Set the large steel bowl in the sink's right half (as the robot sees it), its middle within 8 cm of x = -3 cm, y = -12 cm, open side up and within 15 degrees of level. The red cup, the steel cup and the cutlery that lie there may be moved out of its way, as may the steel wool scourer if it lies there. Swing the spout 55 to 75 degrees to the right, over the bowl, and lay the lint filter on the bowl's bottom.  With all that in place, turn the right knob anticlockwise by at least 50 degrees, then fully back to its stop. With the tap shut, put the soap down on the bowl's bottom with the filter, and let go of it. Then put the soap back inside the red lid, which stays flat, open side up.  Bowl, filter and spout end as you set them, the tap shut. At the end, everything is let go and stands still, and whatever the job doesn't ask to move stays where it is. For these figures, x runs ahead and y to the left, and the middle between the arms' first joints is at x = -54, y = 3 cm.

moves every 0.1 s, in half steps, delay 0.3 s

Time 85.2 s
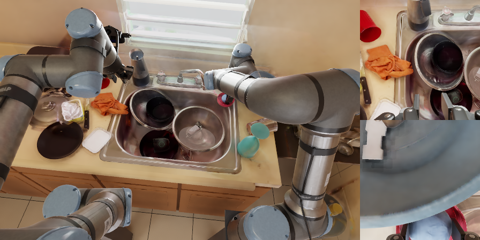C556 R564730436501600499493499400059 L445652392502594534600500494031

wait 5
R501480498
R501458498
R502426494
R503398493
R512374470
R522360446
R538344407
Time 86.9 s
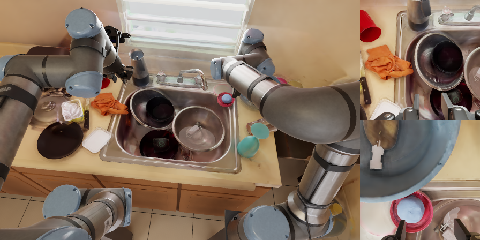C556 R568705426501600499493499400064 L445652392502594534600500494031

R528430431
R517458457
R510478476
R505488489
R502494494
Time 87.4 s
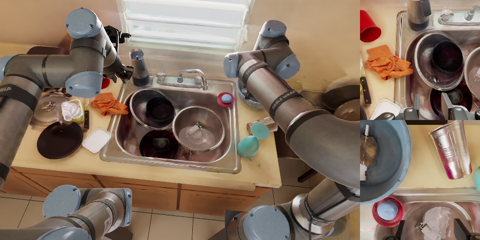C556 R574687409501600499493499400064 L445652392502594534600500494031

R502496496
R501500498
hold
hold
hold
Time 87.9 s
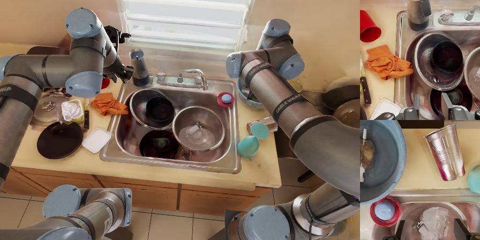C556 R575684407501600499493499400064 L445652392502594534600500494031

hold
hold
hold
hold
hold
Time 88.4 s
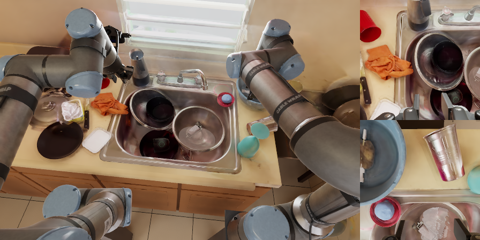C556 R575684407501600499493499400064 L445652392502594534600500494031

hold
hold
hold
hold
hold
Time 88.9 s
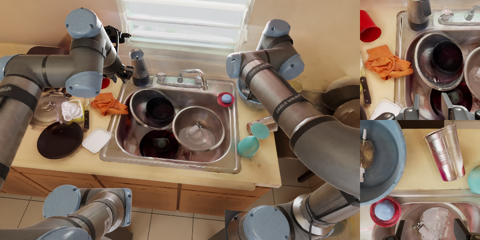C556 R575685407501600499493499400064 L445652392502594534600500494031

hold
hold
hold
hold
hold
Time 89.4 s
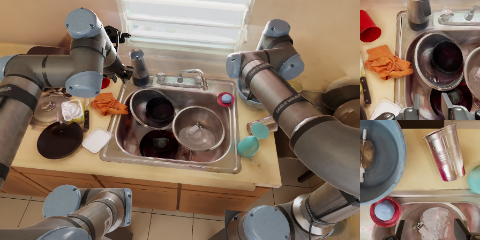C556 R575685407501600499493499400064 L445652392502594534600500494031

done
